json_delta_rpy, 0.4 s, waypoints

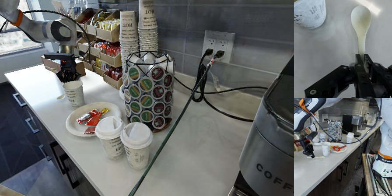R 571 96 39, -37 -8 -93, -25 97 1, 10. Camera 2 -615 456, 78 35 -52, 40 -92 -3

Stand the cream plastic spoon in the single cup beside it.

{"arm": {"position": {"x": -36.4, "y": -4.6, "z": 83.8}, "rotation": {"roll": 6.6, "pitch": -14.2, "yaw": 4.3}, "grip": 0.00}}
